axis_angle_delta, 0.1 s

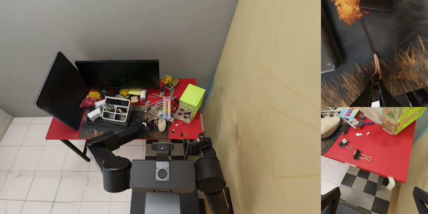R 310 -229 115, 74 26 -62, 33 -94 0, 99. L 405 161 16, 13 -5 -99, -37 -93 0, 9. Camera -183 -16 1323, 54 3 -84, 1 -100 -3

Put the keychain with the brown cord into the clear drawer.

right position: 0.0 0.0 0.0; rotation: -0.49 0.81 0.34 0.1; gripper: 9.8
left position: -0.1 -0.4 1.6; rotation: -0.49 -0.81 -0.32 2.0; gripper: 0.2
